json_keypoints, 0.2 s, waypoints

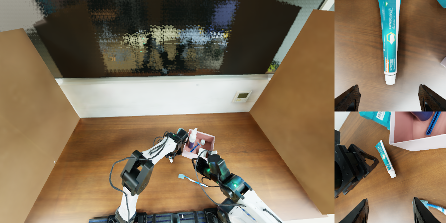R 227 -127 183, 68 37 -63, -24 -70 -67, 42. L 333 1 96, 24 6 -97, 21 -98 -1, 56. Camera -64 55 897, 70 -4 -71, -5 -100 1
{"right": {"points": [145.6, -171.3, 258.4, 234.9, -105.1, 203.5, 219.8, -148.8, 161.7]}, "left": {"points": [304.5, -6.2, 212.6, 341.4, -35.9, 96.0, 325.4, 38.0, 96.6]}}

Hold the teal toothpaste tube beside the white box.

{"right": {"points": [145.6, -171.2, 258.4, 234.8, -105.2, 203.3, 219.8, -148.6, 161.8]}, "left": {"points": [308.5, -5.0, 198.2, 344.8, -33.9, 81.4, 329.3, 39.0, 82.3]}}
